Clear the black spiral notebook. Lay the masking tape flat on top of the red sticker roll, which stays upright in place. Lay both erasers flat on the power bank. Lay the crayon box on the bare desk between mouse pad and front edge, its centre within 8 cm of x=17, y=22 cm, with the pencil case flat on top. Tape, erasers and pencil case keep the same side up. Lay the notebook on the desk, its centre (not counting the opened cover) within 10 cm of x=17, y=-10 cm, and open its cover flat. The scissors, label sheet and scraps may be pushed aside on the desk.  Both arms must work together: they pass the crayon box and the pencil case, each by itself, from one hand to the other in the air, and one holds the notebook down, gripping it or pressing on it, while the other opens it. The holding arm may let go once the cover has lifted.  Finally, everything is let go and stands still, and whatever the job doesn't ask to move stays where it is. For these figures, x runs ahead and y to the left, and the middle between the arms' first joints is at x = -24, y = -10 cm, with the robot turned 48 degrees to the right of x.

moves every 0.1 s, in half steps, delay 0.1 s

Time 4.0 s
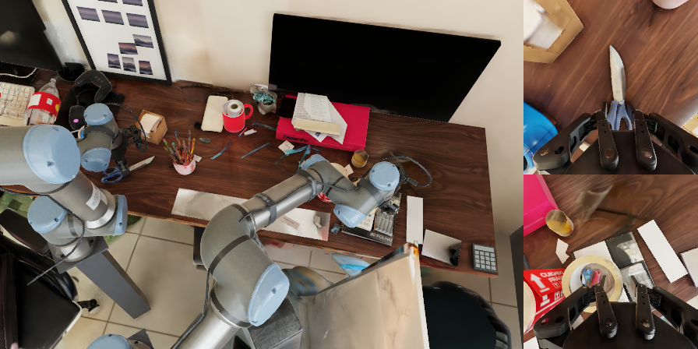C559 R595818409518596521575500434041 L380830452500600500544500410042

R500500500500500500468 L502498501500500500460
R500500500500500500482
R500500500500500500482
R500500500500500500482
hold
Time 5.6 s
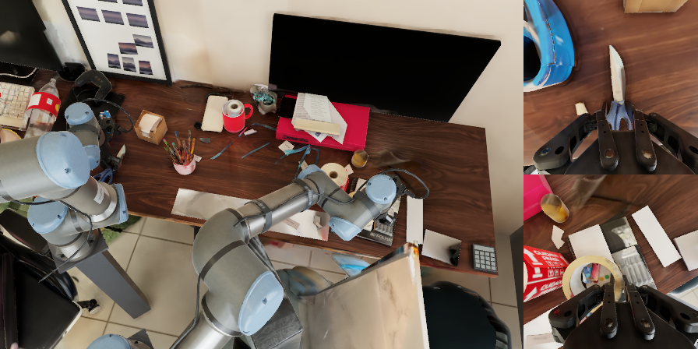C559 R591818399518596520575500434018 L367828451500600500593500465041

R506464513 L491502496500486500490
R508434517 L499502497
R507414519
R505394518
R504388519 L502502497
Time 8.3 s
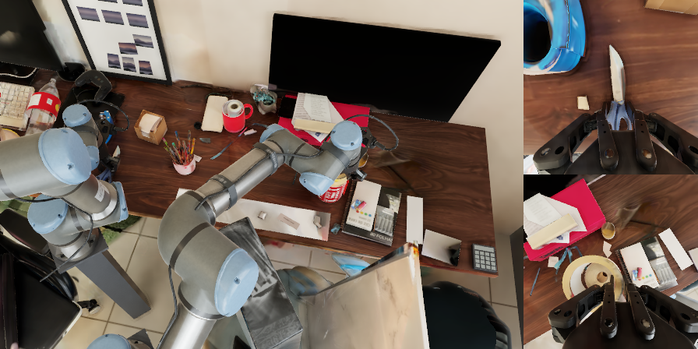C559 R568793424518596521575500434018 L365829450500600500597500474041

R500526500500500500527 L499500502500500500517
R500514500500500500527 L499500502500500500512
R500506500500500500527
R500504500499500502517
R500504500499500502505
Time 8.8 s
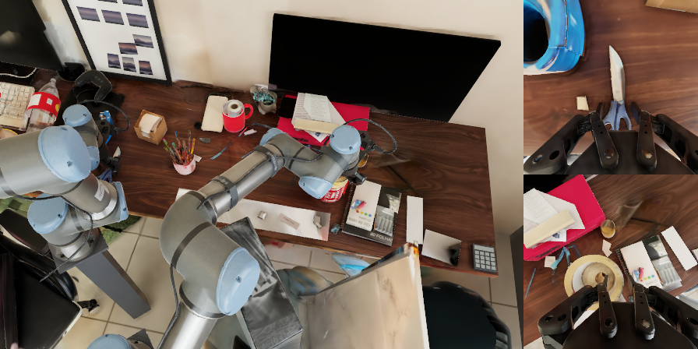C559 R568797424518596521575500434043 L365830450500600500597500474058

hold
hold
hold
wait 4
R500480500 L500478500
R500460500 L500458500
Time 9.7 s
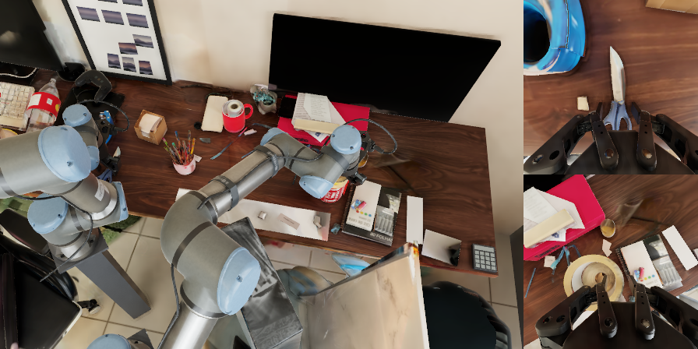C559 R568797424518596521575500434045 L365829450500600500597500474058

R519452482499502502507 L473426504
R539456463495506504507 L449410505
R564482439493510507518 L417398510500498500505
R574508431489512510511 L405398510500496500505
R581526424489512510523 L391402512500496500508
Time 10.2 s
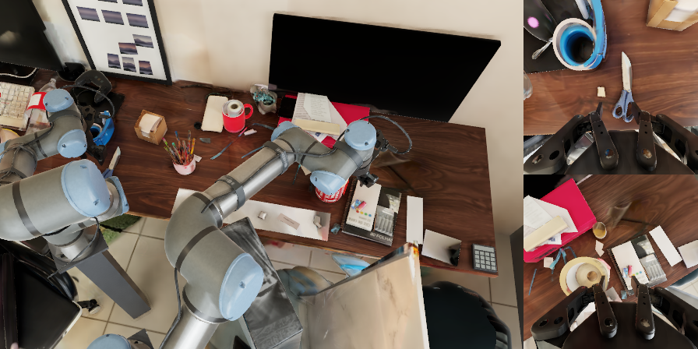C559 R575790417515597517572500431058 L355812452500600499597500475061

R580528426488512511513 L390402511
R556552448493508507515 L388406510500498500507
R531574470495506504500 L388404510
R503576495 L388406510500498500507
R497560501 L390406511
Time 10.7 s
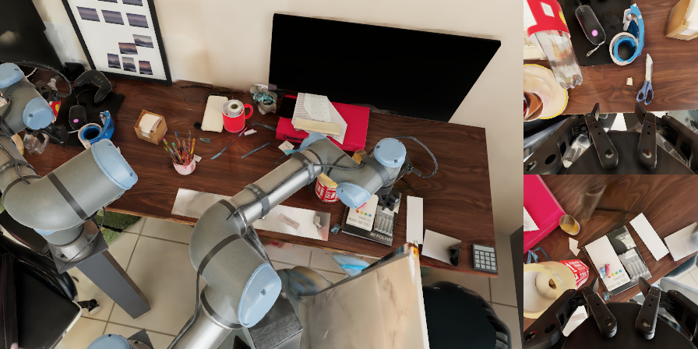C559 R588801405511599510567500426079 L330789454500600500597500477070

R495532504 L390406511500496500507
R495514504 L390406511
L388406510500496500507
L388406510
L390406511500498500507
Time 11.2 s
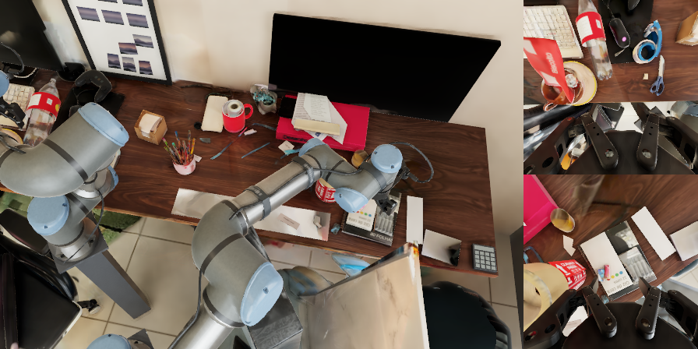C559 R588807405511599509567500426079 L304768457500600500598500479079

L390406511
L397412511500498500506
L404418508
L429440506
L447456504500498500500
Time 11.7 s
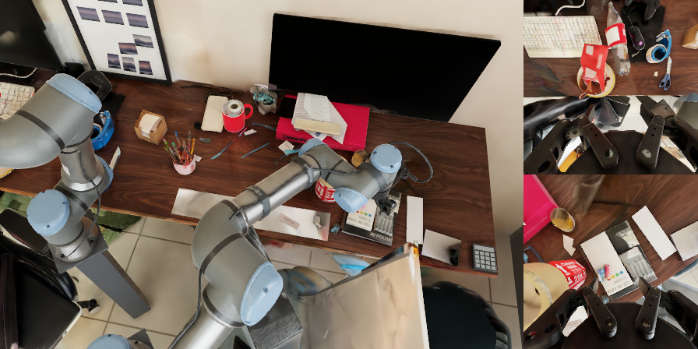C559 R587807405510599509567500426079 L281748459500600500598500480087

L476482504
L489492502
hold
hold
R495518511504494498495
R490536522505488496495
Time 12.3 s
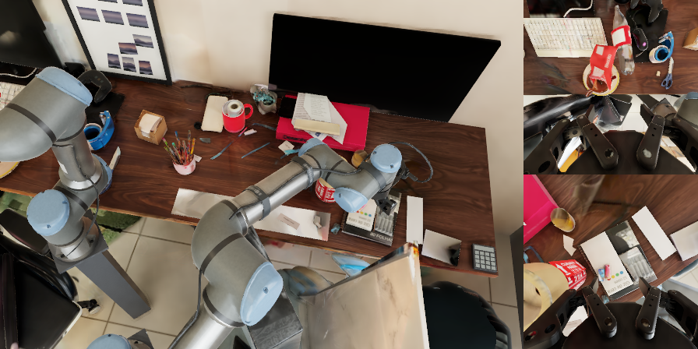C559 R587807405511599509567500426079 L276744460500600500598500481087

R484554532509480494489
R485558533507480493493
R489558521505486496494
R495546511
R497538501
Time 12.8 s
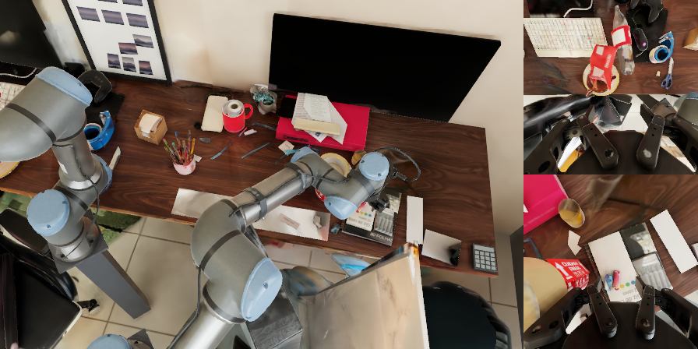C559 R585817411514598516575500434068 L276744460500600500598500481087

R498538499
R498524499
R500510500
R500502500500500500485
R500500500500500500485
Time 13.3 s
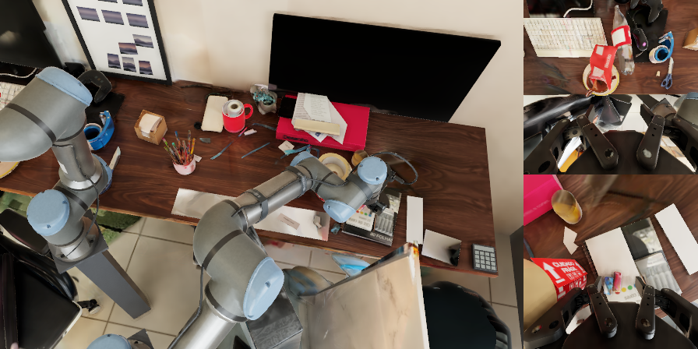C559 R585821411514598516575500434067 L276744460500600500598500481087

R500500500500500500475
R500500500500500500489
R500500500500500500489
hold
hold
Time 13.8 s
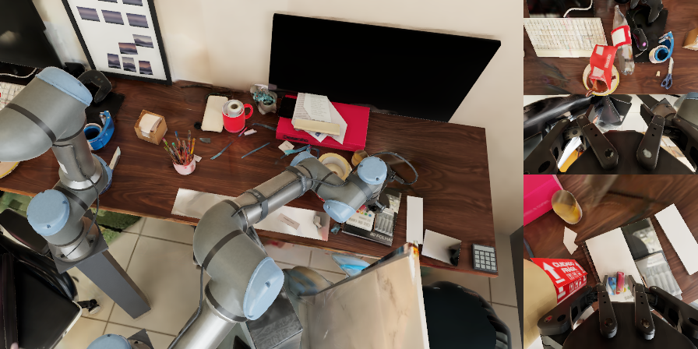C559 R585822411514598516575500434042 L276744460500600500598500481087

hold
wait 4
R500500500500500500460
R500500500500500500460
R500500500500500500460
R498500499500500500468
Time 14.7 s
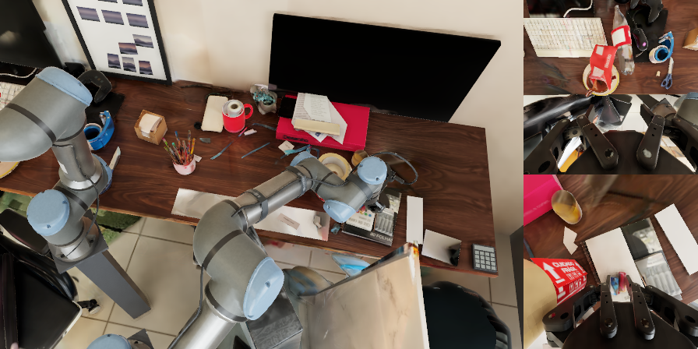C559 R585821411514598516575500434032 L276744460500600500598500481087

R498500499500500500469
R500500500500500500469
hold
hold
hold
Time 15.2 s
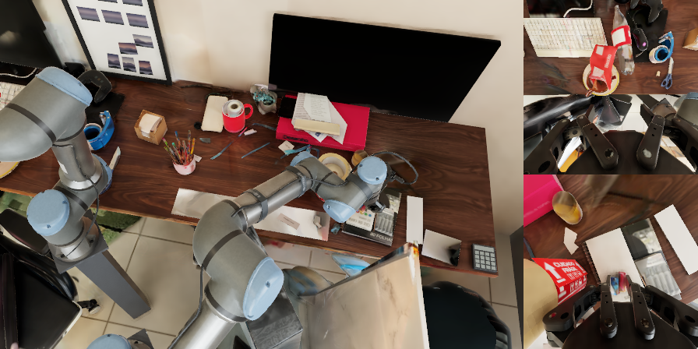C559 R585821411514598516575500434031 L276744460500600500598500481087

hold
R496482495
R496462492
R493424488
R494402487
R497372491
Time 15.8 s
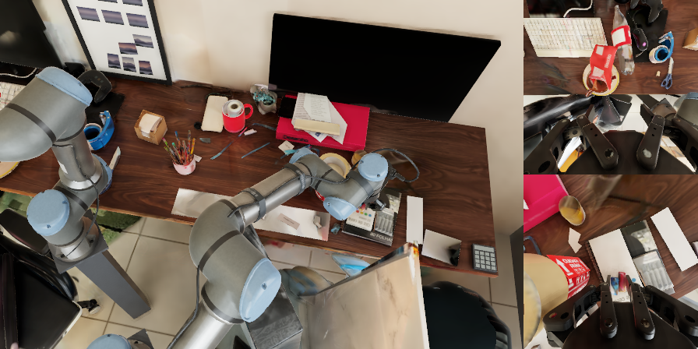C559 R584814410513598515575500434031 L276744460500600500598500481087

R500360493
R480360516
R458368532
R422408561500512500490
R400440576500524500490
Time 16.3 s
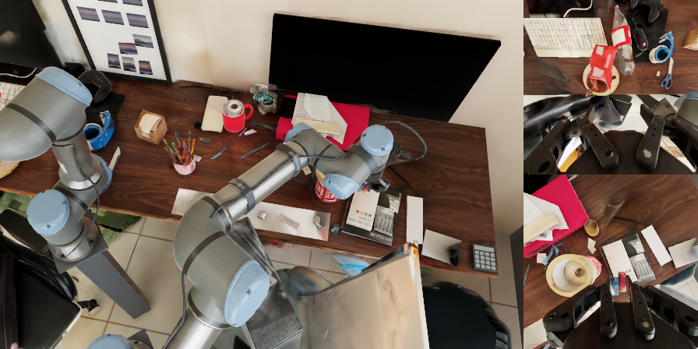C559 R578785413513598515575500434031 L276744460500600500598500481087

R385480587500530500490
R382492588501526498490
R384502589501524498490
R382502588501524498490
R384502589500524500490
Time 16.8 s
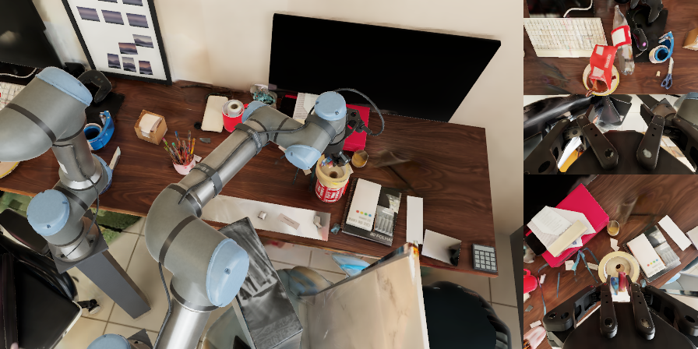C559 R553782432517598512560500420031 L276744460500600500598500481087

R382502588500522500490
R382502588500522500490
R381504590500522500490
R382504588500524500490
R383506591500524500490
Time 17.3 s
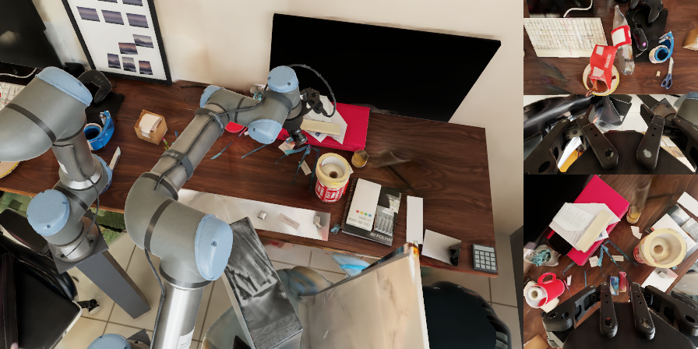C559 R526783452518598509545500411031 L276744460500600500598500481087

R384506589501522498490
R383506591500522500490
R382506588500522500490
R383508591500524500490
R384508589500524500490
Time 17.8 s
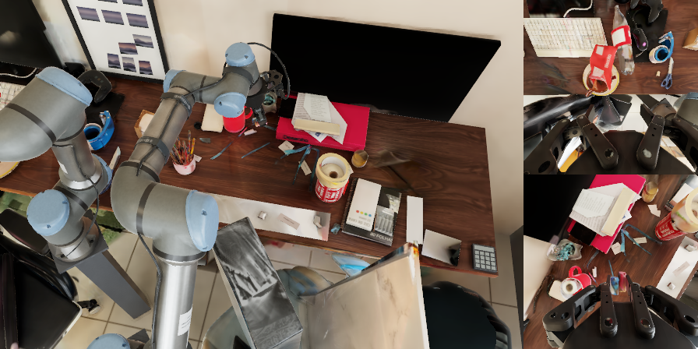C559 R499784473520598506528500404031 L276744460500600500598500481087

R383508591500524500490
R382508588500524500490
R382510588501524498490
R385520587500526500490
R388534587500530500490
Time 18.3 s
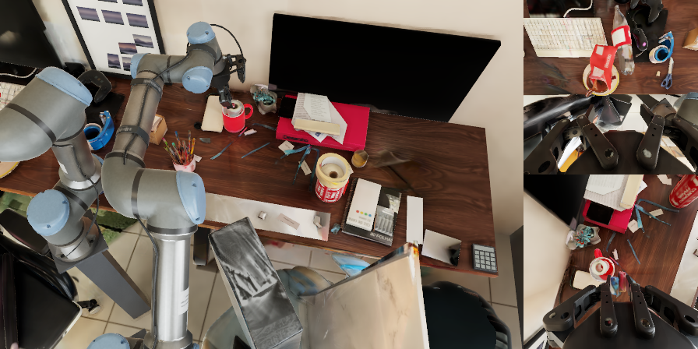C559 R472786493521598502509500400031 L276744460500600500598500481087

R408572571500520500490
R428602555500508500490
R462622528
R484622513
R500598500
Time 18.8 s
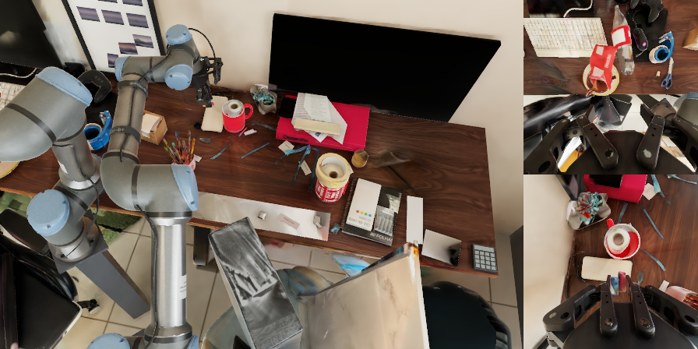C559 R455805506521598499499500400031 L276744460500600500598500481087

R500572500
R500536500
R501516498
hold
hold
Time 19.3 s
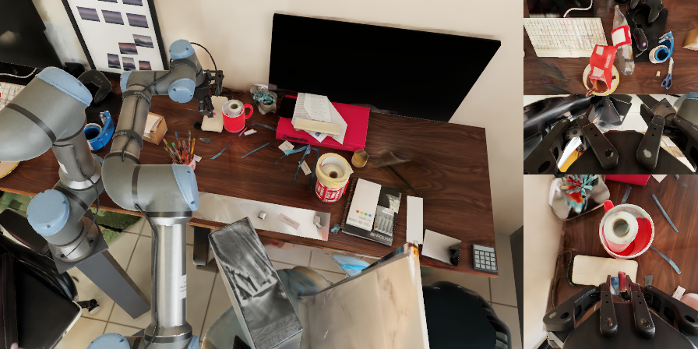C559 R455817506521598499499500400030 L276744460500600500598500481087

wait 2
R501516503500488500490
R502532504500476500490
R503542502500470500490
R503536502500476500490
R503528502500488500490
R503522502
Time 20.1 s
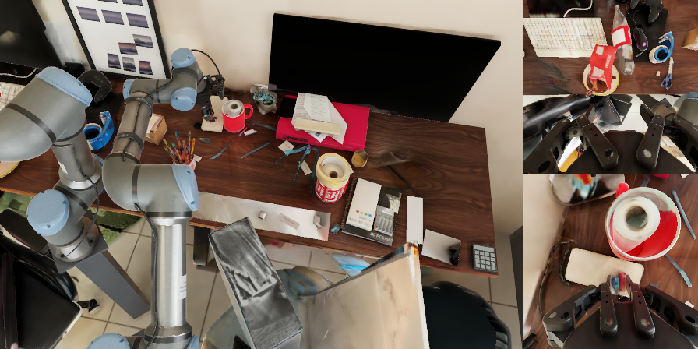C559 R455824506521598502514499401030 L276744460500600500598500481087

R503518499500500500516
R501510498500500500516
R501504498500500500516
R501502498500500500509
hold
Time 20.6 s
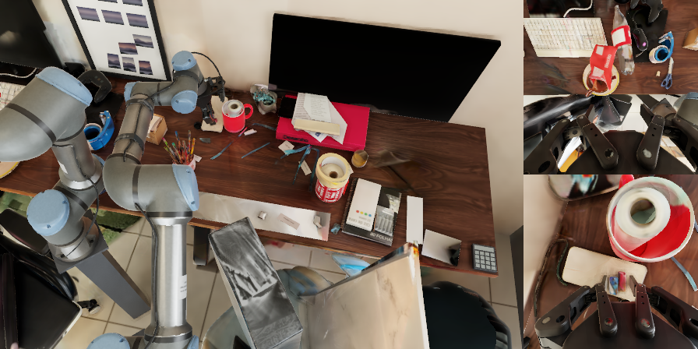C559 R456827507520598503515500401046 L276744460500600500598500481087

hold
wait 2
R502476501
R500454500
R500410500
R500382500
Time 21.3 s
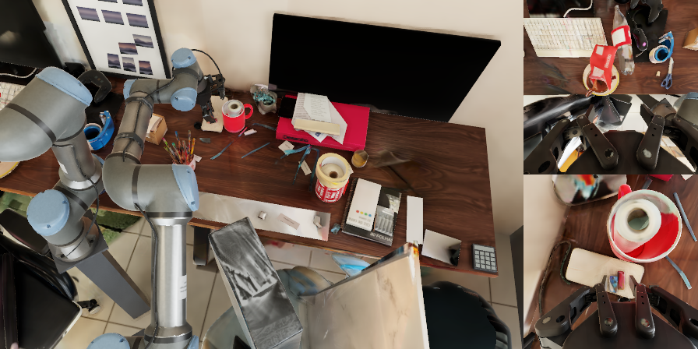C559 R456822506520598503515500401046 L276744460500600500598500481087

R503356499
R504350498
R525356476
R546366456
R578410425501484498505
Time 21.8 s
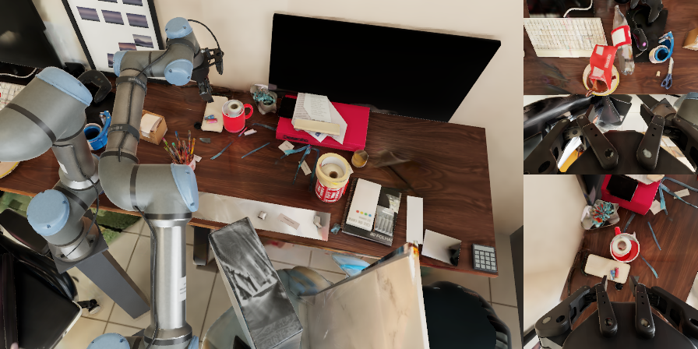C559 R458790504520598503515500401046 L276744460500600500598500481087

R596440412501468498505
R610480398501462498509
R612492399501468498500
R610508395501472498507
R611508396501472498500
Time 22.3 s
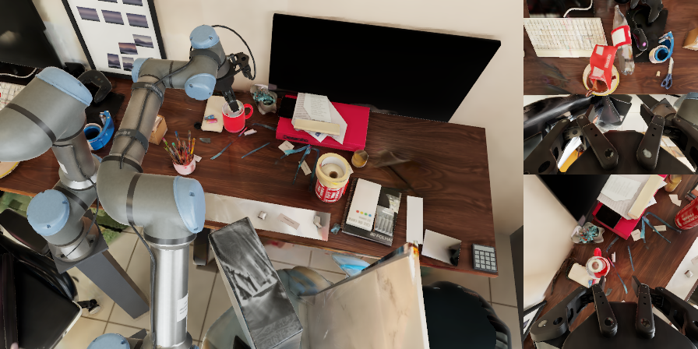C559 R481781484520598508536500407055 L276744460500600500598500481087

R611508396501472498506
R611508396501472498500
R611508396501472498506
R611508396501472498500
R611508396501472498507
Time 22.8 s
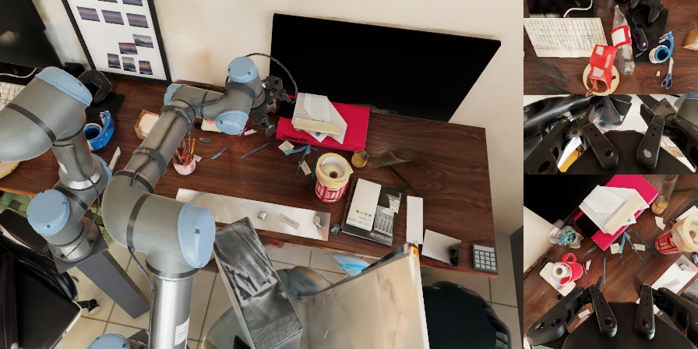C559 R506782460519597514556501417063 L276744460500600500598500481087

R611508396501472498500
R611508396501472498507
R611508396501472498500
R611508396501472498506
R611508396501472498500
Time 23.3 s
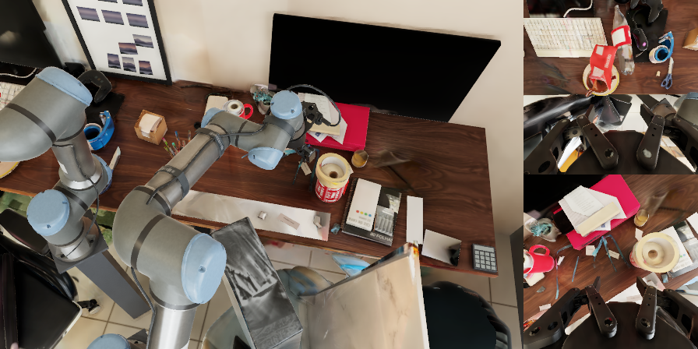C559 R532784436517597519573501432072 L276744460500600500598500481087

R611508396501472498507
R611508396501472498500
R611512396500472500507
R610512398500472500500
R610522398501466498508
